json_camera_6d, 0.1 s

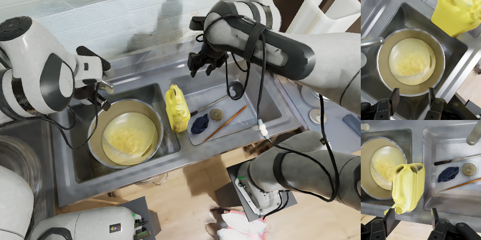R 73 -170 758, -25 47 85, 92 -17 36, 60. L -266 -55 697, 9 31 95, 81 54 -25, 49. Camera 1196, 0 -40 -92
{"right": {"position": [0.073, -0.170, 0.758], "rotation": [-0.313, -0.869, 0.384, 0.916, -0.169, 0.364], "gripper": 0.060}, "left": {"position": [-0.266, -0.055, 0.697], "rotation": [0.585, -0.786, 0.200, 0.806, 0.538, -0.246], "gripper": 0.049}}

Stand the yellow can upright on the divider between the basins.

{"right": {"position": [0.081, -0.173, 0.762], "rotation": [-0.319, -0.867, 0.383, 0.921, -0.190, 0.339], "gripper": 0.060}, "left": {"position": [-0.266, -0.055, 0.697], "rotation": [0.586, -0.785, 0.199, 0.806, 0.539, -0.246], "gripper": 0.050}}
